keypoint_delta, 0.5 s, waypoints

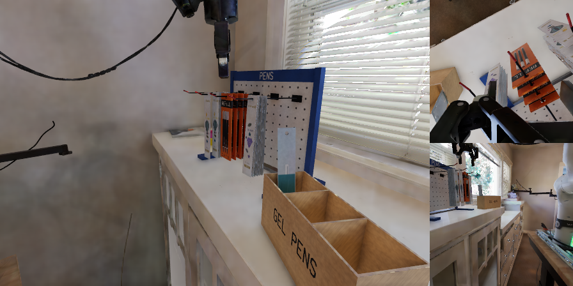R 21 -4 563, 5 100 -5, 7 4 100, 70. Camera 272, 0 27 96, 100 0 0

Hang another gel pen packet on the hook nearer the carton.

R508503446466499506542499473
